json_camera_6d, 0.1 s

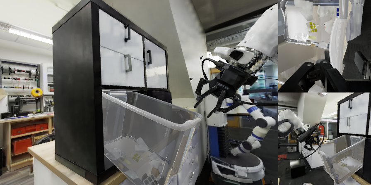R 223 62 433, -46 81 36, 62 59 -51, 47. Camera 337, -5 -100 4
{"arm": {"position": [0.223, 0.062, 0.433], "rotation": [0.628, 0.013, 0.778, 0.625, 0.588, -0.514], "gripper": 0.047}}

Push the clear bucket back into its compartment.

{"arm": {"position": [0.220, 0.076, 0.437], "rotation": [0.628, 0.012, 0.778, 0.626, 0.586, -0.514], "gripper": 0.047}}
